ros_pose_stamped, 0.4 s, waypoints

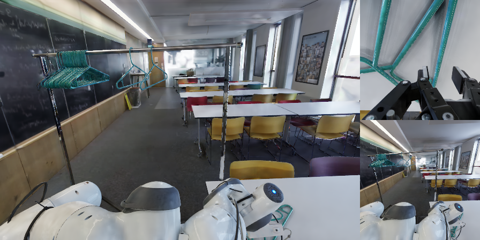R 628 -306 57, 34 36 -87, -73 69 0, 38. Camera -49 -525 772, 71 64 -31, 66 -75 -3
pose: {position: {x: 0.6284, y: -0.3064, z: 0.0574}, orientation: {x: -0.382, y: 0.888, z: 0.101, w: 0.234}}
gripper: {position: 0.0384}

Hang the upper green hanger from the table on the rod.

pose: {position: {x: 0.6290, y: -0.3082, z: 0.0160}, orientation: {x: -0.380, y: 0.891, z: 0.100, w: 0.228}}
gripper: {position: 0.0390}
